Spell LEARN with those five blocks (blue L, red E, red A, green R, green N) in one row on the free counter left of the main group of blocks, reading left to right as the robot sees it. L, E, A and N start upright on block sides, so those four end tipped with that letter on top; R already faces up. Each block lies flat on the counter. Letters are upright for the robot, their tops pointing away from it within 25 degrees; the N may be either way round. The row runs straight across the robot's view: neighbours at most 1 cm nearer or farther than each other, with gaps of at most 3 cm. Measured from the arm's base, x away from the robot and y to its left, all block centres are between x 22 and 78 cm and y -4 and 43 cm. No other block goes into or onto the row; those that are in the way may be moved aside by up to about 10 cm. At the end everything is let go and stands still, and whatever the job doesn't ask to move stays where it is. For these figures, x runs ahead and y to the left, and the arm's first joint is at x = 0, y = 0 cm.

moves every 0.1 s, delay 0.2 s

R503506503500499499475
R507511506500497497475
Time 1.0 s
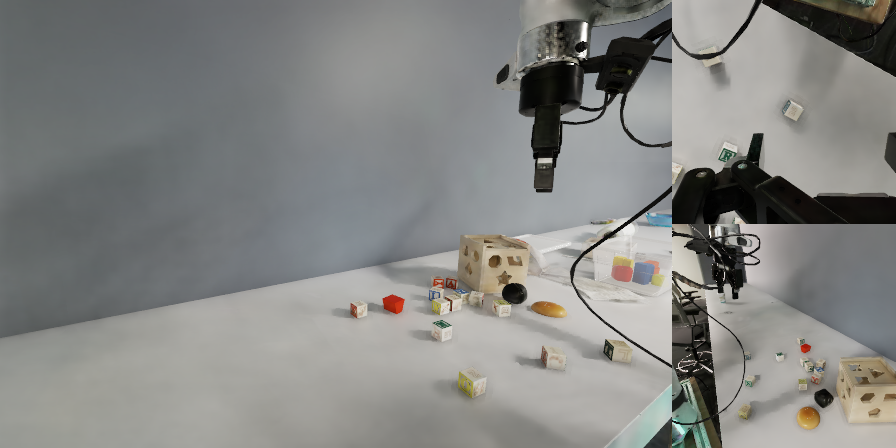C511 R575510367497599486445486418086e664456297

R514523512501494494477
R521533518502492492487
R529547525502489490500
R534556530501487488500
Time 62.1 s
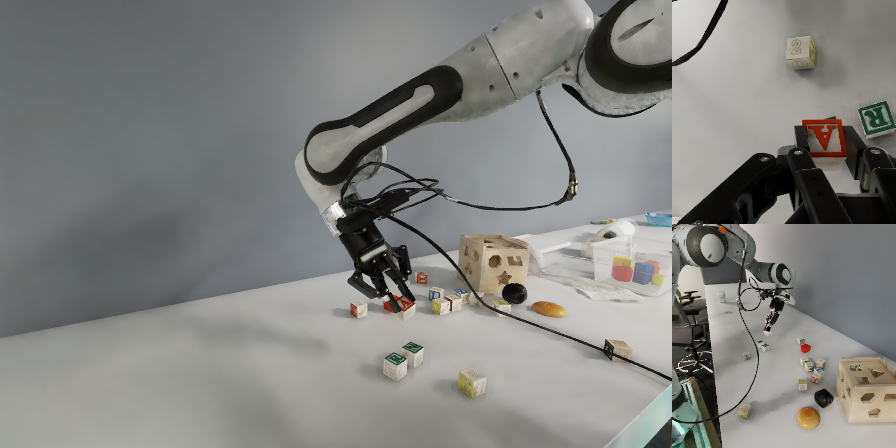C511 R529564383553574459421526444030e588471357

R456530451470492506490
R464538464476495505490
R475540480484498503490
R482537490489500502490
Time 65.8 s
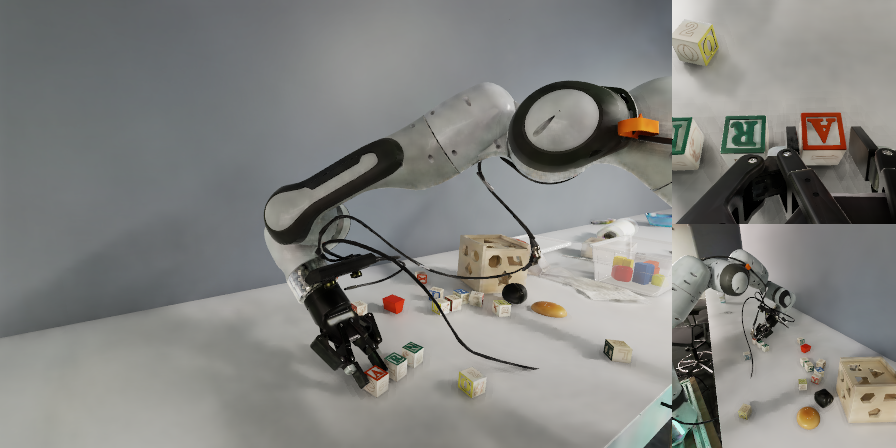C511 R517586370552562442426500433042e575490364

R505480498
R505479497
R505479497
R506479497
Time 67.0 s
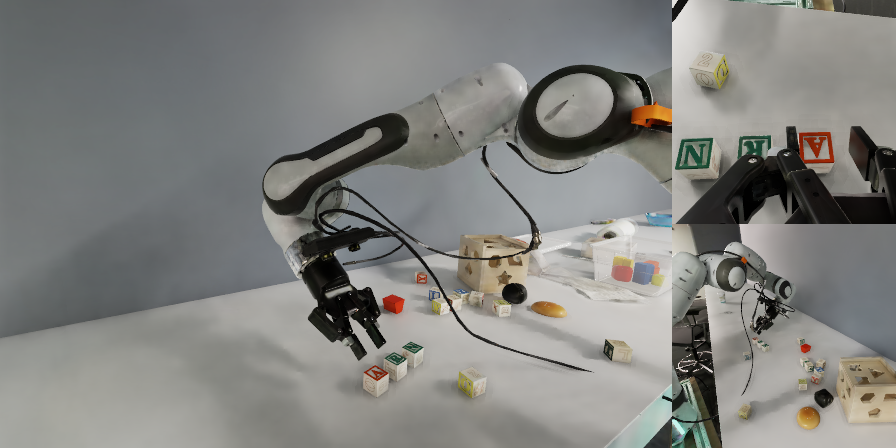C511 R516571374552566446422511438042e576485362

R500485552549522478500
R500491555553525479500
R498495556554527482500
R496498558555528485500
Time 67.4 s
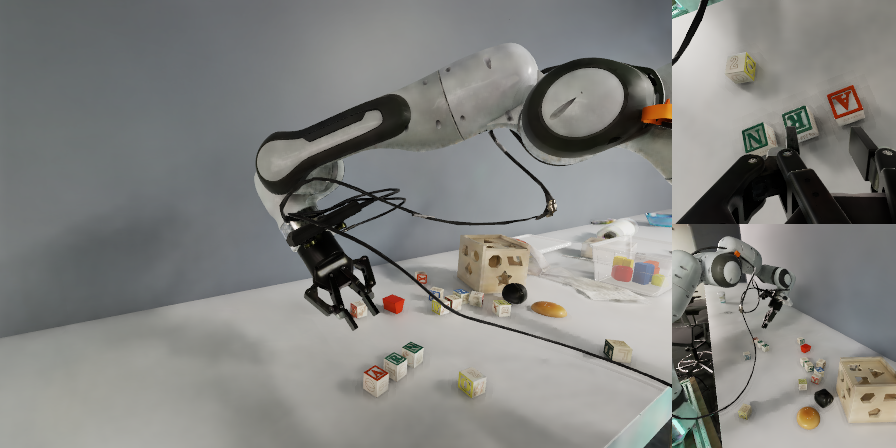C511 R515566389556576467418549472042e574484357

R496500559556529488500
R495501560556529491500
R494503560556530495500
R494504560556530497500
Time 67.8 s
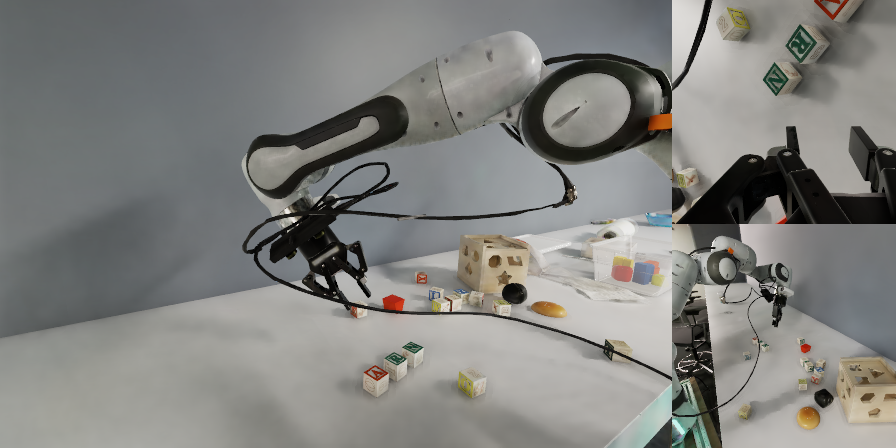C511 R512565406559581494424558528042e571485352

R495507558555529500500
R495510556553527502500
R496517549546523504500
R498522542540519504500
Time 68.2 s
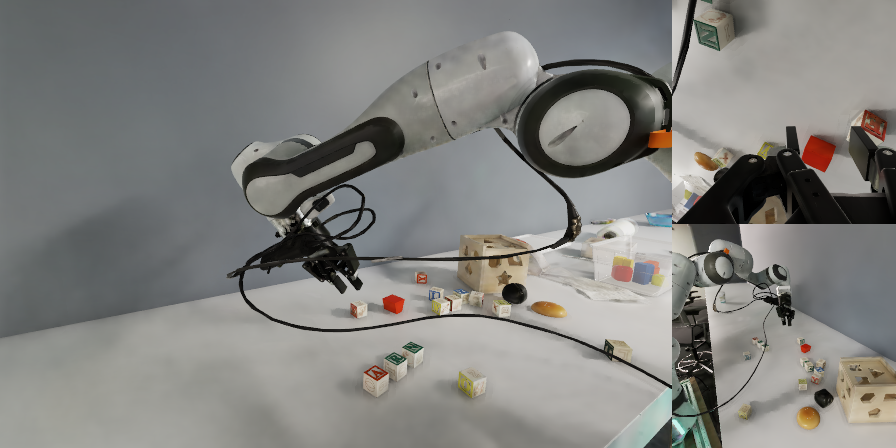C511 R510566420560578517437533570042e568487349

R502525530528513503500
R504526520519508501500
R506518511511504500500
R506510507507502499500
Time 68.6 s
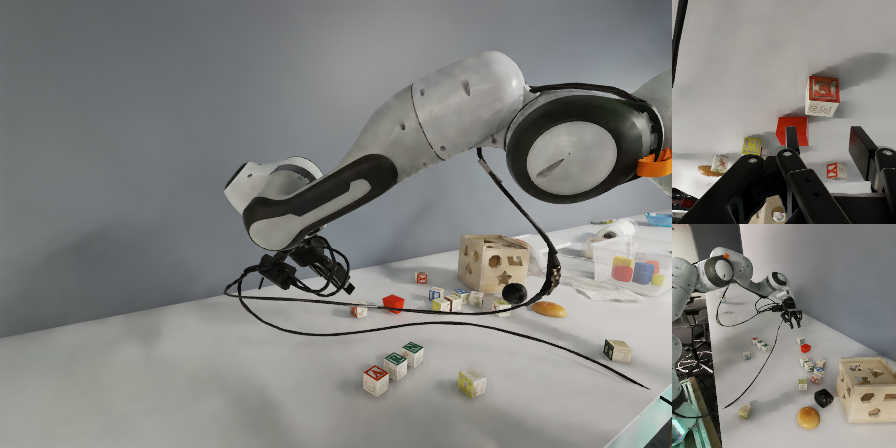C511 R508573430560573533449504586042e565491347

R507504504504501499500
R507501503
R507501503
R507502503
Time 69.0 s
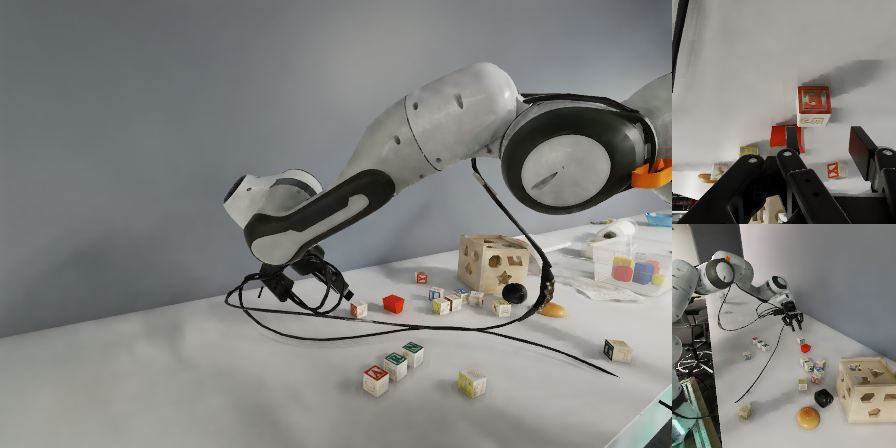C511 R508574431561572534450501587042e564493347

R506502501
R505502500
R503500499
R502499498
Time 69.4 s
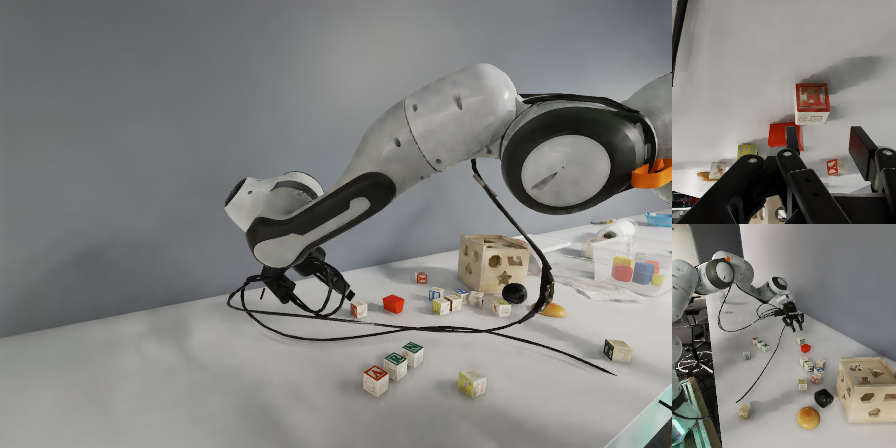C511 R509575432562570535450500587042e564493347

R500498497
R500498497
R499499498
R500500499
